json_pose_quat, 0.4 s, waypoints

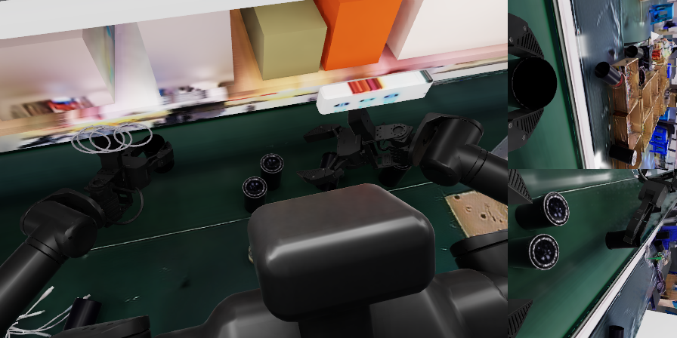R 436 -122 144, 35 77 -54, 90 -43 -1, 108. L 557 226 134, 81 -32 -49, -33 -94 6, 62. Camera -16 87 863, 52 -11 -85, -21 -98 0
{"right": {"position": [0.436, -0.122, 0.144], "rotation": [0.263, -0.742, -0.466, -0.404], "gripper": 0.108}, "left": {"position": [0.557, 0.226, 0.134], "rotation": [0.110, 0.854, -0.129, 0.493], "gripper": 0.062}}

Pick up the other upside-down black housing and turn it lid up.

{"left": {"position": [0.504, 0.117, 0.143], "rotation": [0.307, 0.824, -0.045, 0.473], "gripper": 0.021}}
